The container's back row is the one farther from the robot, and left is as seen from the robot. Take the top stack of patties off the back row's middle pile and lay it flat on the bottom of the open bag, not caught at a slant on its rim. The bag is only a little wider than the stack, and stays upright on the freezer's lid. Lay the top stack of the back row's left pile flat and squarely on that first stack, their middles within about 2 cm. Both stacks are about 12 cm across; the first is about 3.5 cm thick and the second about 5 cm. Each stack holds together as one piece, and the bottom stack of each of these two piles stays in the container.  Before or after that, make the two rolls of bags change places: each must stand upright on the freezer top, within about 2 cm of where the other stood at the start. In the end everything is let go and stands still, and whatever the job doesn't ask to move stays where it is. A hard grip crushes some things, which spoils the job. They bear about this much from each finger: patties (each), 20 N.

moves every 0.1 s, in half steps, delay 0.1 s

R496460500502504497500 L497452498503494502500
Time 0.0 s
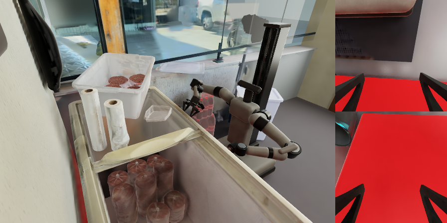C530 R533679546451583472548498412089e569666640 L597751489498600504550505413089e679688463

R491426500503506490500 L491406492508488502500
R486392497499508493500e503420470 L482378483506484506500
R492392493501504494500e520400472 L485380482503484506500e507380504
R493394496501504494500 L488382484504484505500e509386512
R493388496500506496500 L487380483504484505500
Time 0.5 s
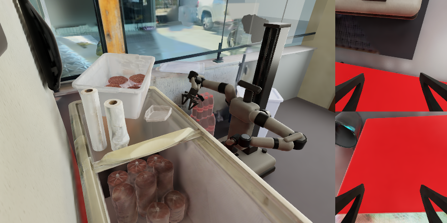C530 R530664547457587477542497410090e570653635 L595731490496599512557512419089e680672462

R494390494501506494500e555386451 L485380482506484506500
R494390494503506495500 L488382484507484504500
R499380490501504498500 L488380481504484505500
R503380486499502497500 L487378483504484505500
R503396486499504497500 L488380484504484505500
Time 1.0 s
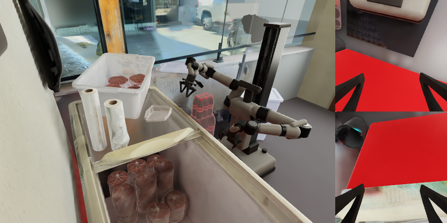C530 R526639547465592482535495406090e584625619 L592699488491597521568521429089e682654466

R502412488501504503500e563418389 L491428488502490504500e505442512
R502400488500506509500e547426409 L492420491502490504500
R507424483502498501500 L491434492500492504500
R502426488499502502500 L488404493503490506500
R497452498502502497500 L493436492502492504500
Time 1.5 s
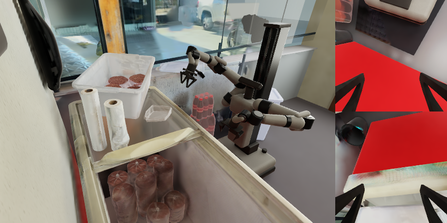C530 R526621545464592483531494405090e596608598 L590681487487596524573525437089e683642468

R494470503504500493500 L498462492
R491450504502504497500 L495436488502492501500
R491456504505504491500 L497446494504494500500
R492438502499508497500 L493418492505490503500
R493450501502504497500 L496438491502492501500
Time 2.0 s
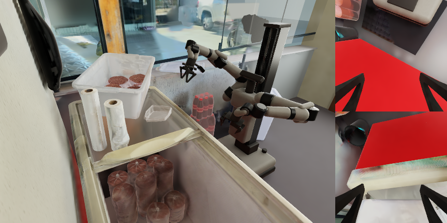C530 R525612545467593484529494404090e595597597 L589669486484595526576529441089e684629468

R493466501505500491500 L497464494
R494448499500504496500 L494438490503492502500
R493456501505504491500 L497446494504492500500
R494438499501506498500 L493416492505488503500
R492450502502504497500 L494436490502492504500
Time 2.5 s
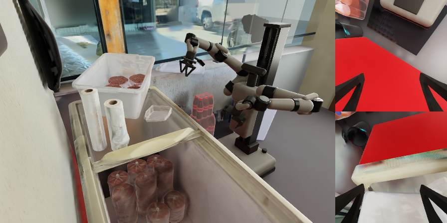C530 R524602545469594486526494404090e595585596 L588658486482594529579531447089e685616469

R492468502506500490500 L497462494
R492450502500506496500 L496438491502492501500
R492458502503504495500 L498446495503494499500
R496470500505500491500 L498464495
R493450501502504497500 L494436490502492504500
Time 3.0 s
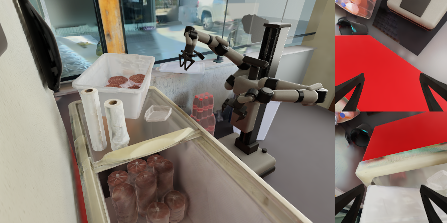C530 R523593545471595487523494403090e594574595 L587647486479593531580534451089e685604469

R492456502505504491500 L498446495504492500500
R493440501499508497500 L493416492505490503500
R493450501502504497500 L494438490502492501500
R494466499505500491500 L498464492
R493452501500504496500 L494438490503492502500
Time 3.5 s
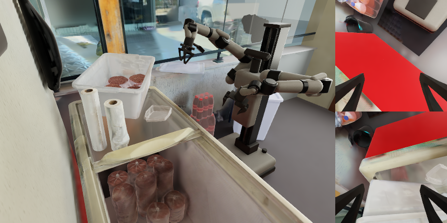C530 R522583545474596489520494402090e593561594 L586635485476592532582537457089e686590470

R492458502503504495500 L497446494504492500500
R495472502505500491500 L497462494
R493450501502504497500 L494436490502492501500
R492456502505504491500 L498446495504494500500
R494438499499508497500 L495418493505490503500
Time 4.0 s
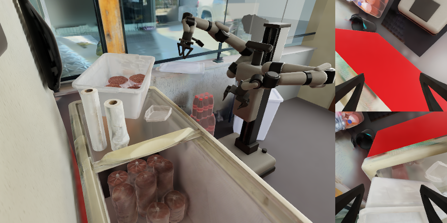C530 R520575545478597491518495402090e591550594 L585625485474590534584539462089e686577470

R493450501500506496500 L497438489502492501500
R495468502506500490500 L498464492
R493452501502504497500 L494438490502492504500
R492458502503504495500 L497446494504492500500
R496470500505500491500 L497462494
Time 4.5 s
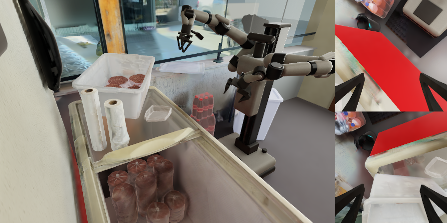C530 R519566545480598492515495401090e590540593 L584615484472589536586540467089e687566470

R495450502500504496500 L493436492502492504500
R492456502505502491500 L497446494504492500500
R493438501499506497500 L492416491505490503500
R493450501502504497500 L493436492502492504500
R492468502506502490500 L498462492
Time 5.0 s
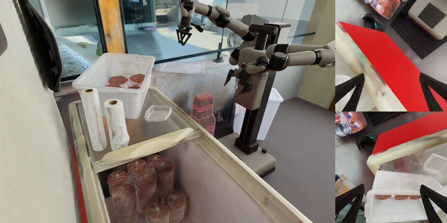C530 R519556544482598493512495401090e589528592 L583603484469587538587542474089e687553470

R493452501502506497500 L497438489502492501500
R493458501503504495500 L498446495503494499500
R495470502505500491500 L497464494
R495448502500504496500 L494438490502492501500
R494458503501504494500 L498446495504492500500
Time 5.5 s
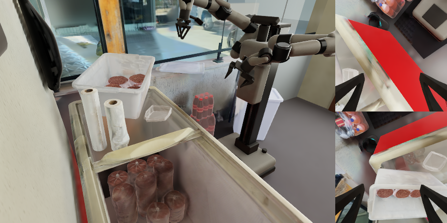C530 R517548544485599494510496401090e587517591 L582593483465586537587545478089e687540471

R495470502505500491500 L498462495
R493450501502504497500 L496438491502492501500
R492456502505504491500 L497448494504492500500
R492436502498508499500 L493416492505490503500
R492450502502506497500 L496436491502492501500
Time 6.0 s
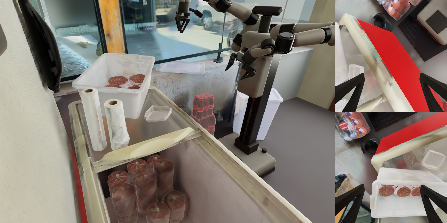C530 R516538544489599496507496400090e585505591 L581581483462584539588546486089e687527471

R492468502506500490500 L498464492
R495454502502504497500 L494440490502492501500
R495458502503504495500 L498448496504494500500
R495468502505500491500 L498462496
R493450501502504497500 L495436493502494504500
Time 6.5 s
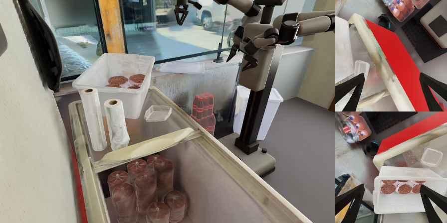C530 R515529544492600496504497400090e584493590 L580570481460583539588547491089e687514471

R492458502503504495500 L498448496504494500500
R492470502505502491500 L496462495
R494448503502506497500 L493436492502492504500
R494458503503504495500 L498446496503492502500
R494470503504500493500 L496462495
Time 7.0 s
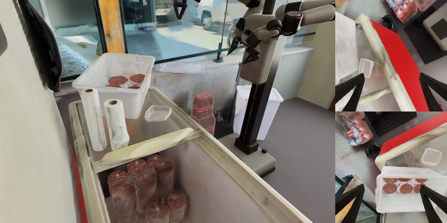C530 R514521544496600498501498400090e582483589 L579560481457581540588548497089e687503470

R492448502501504498500 L497438494503494502500
R494458503502504497500 L497446494504494500500
R494468503504500493500 L495464493
R495484502504500493500 L498484492
R496496502505500496500 L500496496
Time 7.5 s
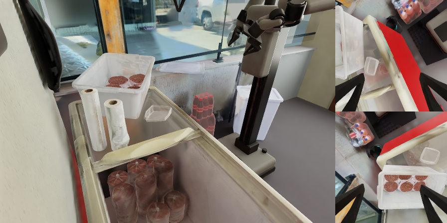C530 R513513544498600499500499400089e581473589 L579551481455580540587549500089e687492470

R496500502 L498500495
L499502493
L500500496
hold
hold
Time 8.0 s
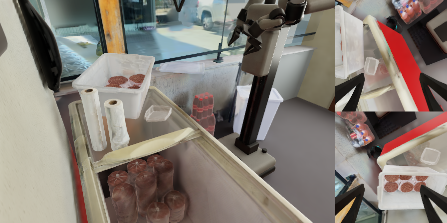C530 R513513544499600499499499400089e580472589 L579551481455580540587549500089e687491470

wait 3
R498496499
R498496499
R498496499
R500496500
R500496500
R500496500500500500500 B505499500
B510498499
B515496499
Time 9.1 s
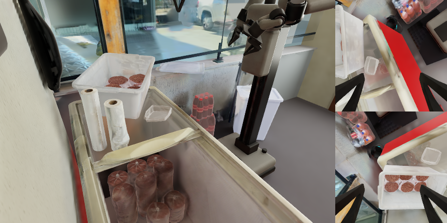C530 R513514544498600500499500400089e580472588 L578551481455580540587549500089e687491470

B518495499
B518495499
B518495499
B518495499
B518495499
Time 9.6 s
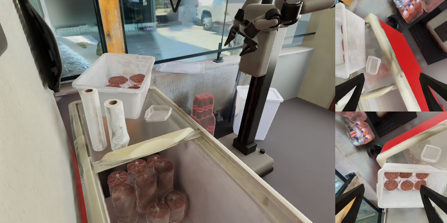C530 R507514543498600500499500400089e575472587 L573551479455580540587549500089e681491468

B519495499
B519495498
B519494498
B519494498
B518494499
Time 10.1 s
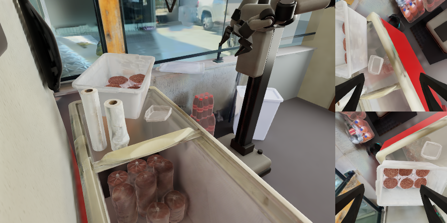C530 R501514541498600500499500400089e569472586 L567551478455580540587549500089e675491466

B518495499
B518495499
B518495498
B519495498
B519495499
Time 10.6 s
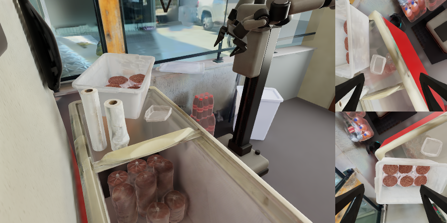C530 R495514540498600500499500400089e563472584 L560551476455580540587549500089e669491465

B519495499
B519495499
B518494498
B518494498
B518494498
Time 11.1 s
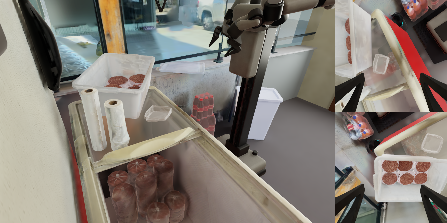C530 R489514539498600500498500400089e557472583 L554551475455580541587549499089e662491463

B518495499
B519495499
B519495499
B519495498
B518495498
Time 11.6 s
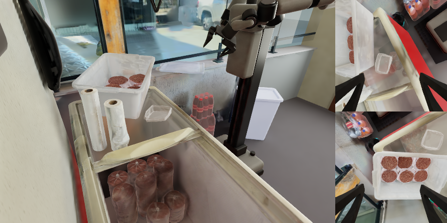C530 R483514538498600500498500400089e551472582 L548551474455580541587549499089e656491461

B518495499
B518495499
B518495499
B519495498
B519495498
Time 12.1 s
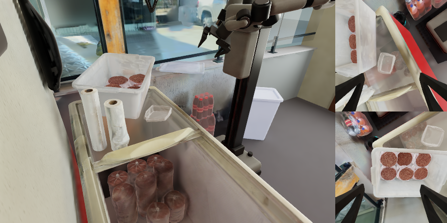C530 R477514537498600500498500400089e545472580 L542551472455580541587549499089e650491460

B519494499
B519494499
B518494498
B518495498
B518495499
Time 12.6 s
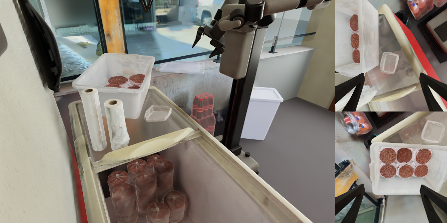C530 R470514536498600500497500400089e539472579 L535551471456580541587549498089e643491458

B518495499
B519495499
B519495498
B519495498
B519495498
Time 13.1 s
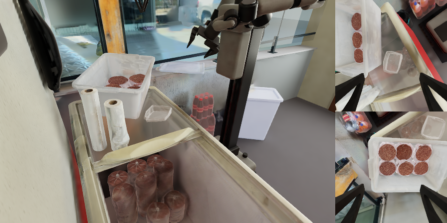C530 R465514535498600500497500400089e534472578 L529551470456580541587549498089e638491457

B518495499
B518495499
B518494499
B518494499
B519494498
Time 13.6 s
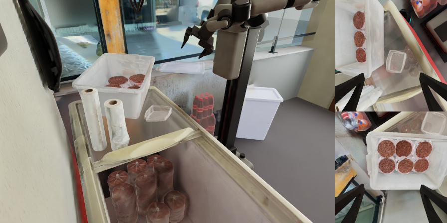C530 R459514534498600500497500400089e528472577 L523551469456580541587549498089e631491455

B519495498
B519495498
B519495499
B518495499
B518495499
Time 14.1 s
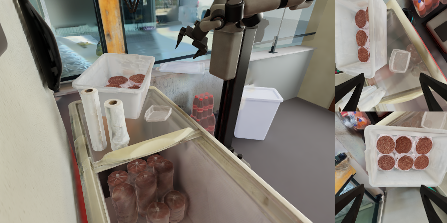C530 R452514533498600500496500400089e521472575 L516551467456580541587549498089e624491453

B518495498
B518495498
B518495499
B519495499
B519495499
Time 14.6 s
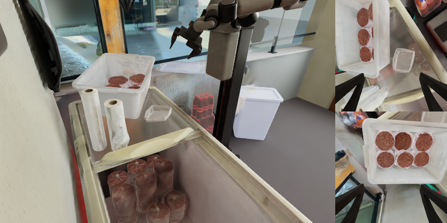C530 R446514532498600500496500400089e515472574 L510551466456580542587549497089e618491452

B519494498
B519494498
B518494498
B518495499
B518495499
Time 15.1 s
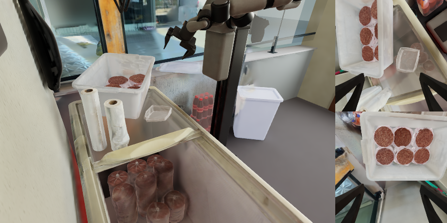C530 R440514531498600500496500400089e509472573 L503551465456580542587549497089e611491450

B518495499
B519495499
B519495498
B519495498
B519495498
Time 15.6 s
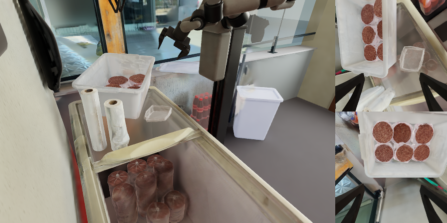C530 R434514530498600500496500400089e503472572 L497551464456580542587549497089e605491449

B518495499
B513496499
B508497499
hold
hold
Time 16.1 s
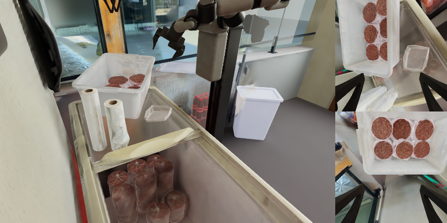C530 R429514529498600500495500400089e498472571 L492551463457580542587549497089e600492447

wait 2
R497516496497514496500 L478504511500500500493
R495536493492530494500 L456510520500498500493
R497546489490534493500 L447514533502500501488
R496540495492534494500 L449514534503502499492
R494532495491534495500 L448512536503502499488
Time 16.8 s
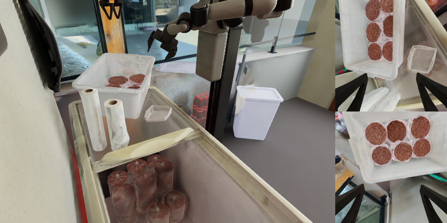C530 R428522527503600496475497403089e499472573 L484554466456580541587549499076e595500443

R496534491489534495500 L446510535502502501493
R496540491488534492500 L446510531500500500489
R496540491490534493500 L446510531500500500492e447546493
R495540493489536495500 L445508533502500501488e445540497
R496540491490534493500e495500522 L445504533499502502492
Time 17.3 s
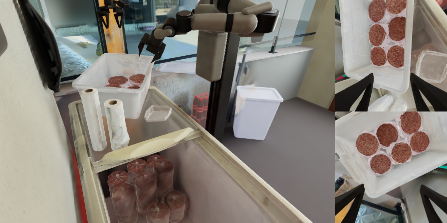C530 R427534526506599487446492416089e499472576 L471560473456580541588548500057e583516440

R493538492490534493500e490504524 L443500532499502502488
R492540494489536495500 L446508535502500501492
R495550497490536493500 L447510533502500501489
R495548493488534492500 L449506534500502500493
R495546493490534493500 L447506533500502500488
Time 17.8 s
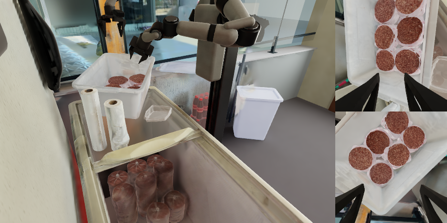C530 R425544523505597477422489438089e498473579 L457563479454579540587549501038e569527441

R496548495491536491500 L446506535500500500492
R495550493491536491500 L446508535500500500488
R495550493491534491500e480518512 L448508536500502500492
R495556493491534491500e478522513 L446512535500500500488
R494560495490534493500 L446518535500500500493
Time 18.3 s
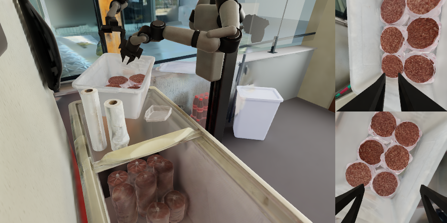C530 R424556521503595468406492466089e495476580 L444568485454579540587550502018e556534446

R493566496490534493500 L449528534500502500491
R495572493492530494500 L452534532500502500495
R496558494494522495500 L463528528
R498560495496514495500 L469534525502502501495
R495564493496512495500 L474544520501502503495
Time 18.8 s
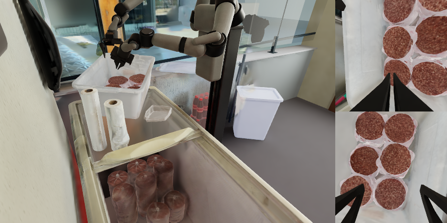C530 R421572521499592462401495491089e489484580 L433577490454580539587549503002e545539453

R497576492496514495500 L477560519
R497550496497510496500 L486540518
R497548496 L490538515
R491556495e479542498 L490550511
R492564494e479548498 L492562512
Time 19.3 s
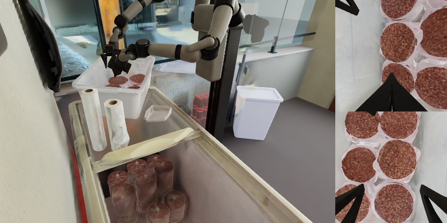C530 R420586520498592460400497498089e485492579 L428589491453580539587550502000e541544457

R502556501 L498548513
R498544504 L495532513
R492534498 L493528510
R496532495 L494526508
R501530494 L496524507
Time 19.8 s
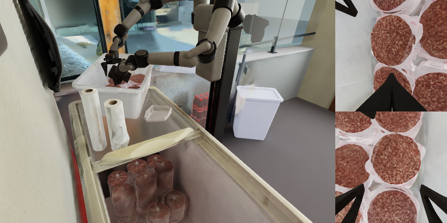C530 R419597521499592460400498499089e482500578 L427600492454580539587549502000e539548461

R499522493 L494516508e495516513
R497514492 L494510508e496514512
R496512494 L496508507
R496510494 L498506504
R496508494 L495502504
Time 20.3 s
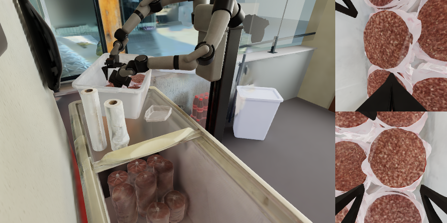C530 R419604521499592461400499499089e481504576 L427607493454580539587549502000e538551463

R497506492 L495500504
R499506493 L494500504
R499506493 L494502504
R498504495 L494498504
R496500494 L495494504
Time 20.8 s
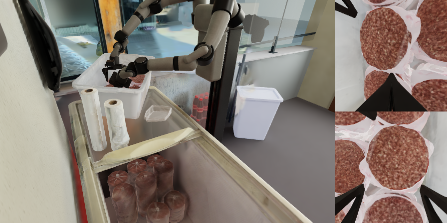C530 R419606521499592461400499499089e480506576 L427609493455580539587549502000e538552464

R496496494 L496490503
R497496492 L496490503
R499496493 L496492503
R499496493 L496492503
R500498496 L497492501
